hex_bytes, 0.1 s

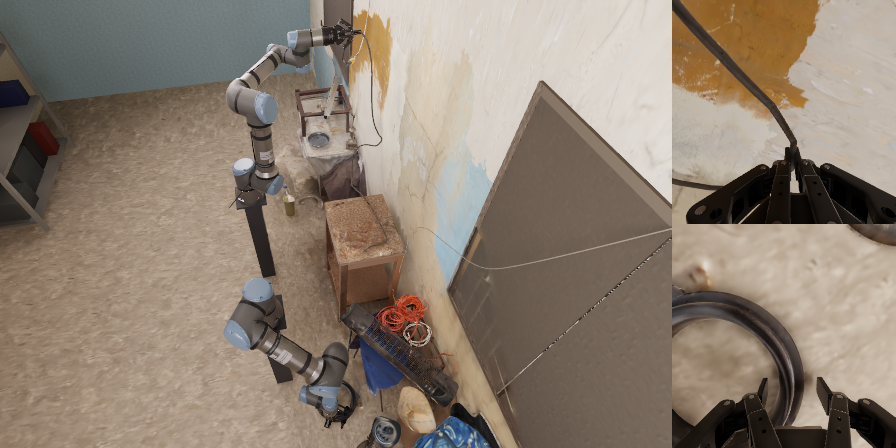R -28 2292 528, 0 100 0, -29 0 -96, 63. L 102 834 1821, 98 -4 17, -11 -91 39, 8. Camera 2312, 0 77 63, 100 0 0

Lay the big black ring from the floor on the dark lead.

800800800800800800C10800800800800800800FE8
